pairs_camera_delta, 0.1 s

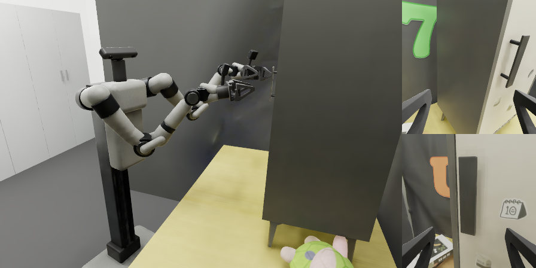R 198 -189 1016, 99 -16 -2, 3 35 -94, 75. L 299 -288 1200, 53 27 -80, -84 7 -54, 89. Base. Camera 678, 0 -94 -34

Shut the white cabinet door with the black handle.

R: position x=-6 y=-6 z=+0 rotation rx=+0.1 ry=-0.3 rz=-0.8 grip=+1 | L: position x=+0 y=+0 z=+0 grip=+1 | base forward=+0 left=+0 turn_left=+0.0
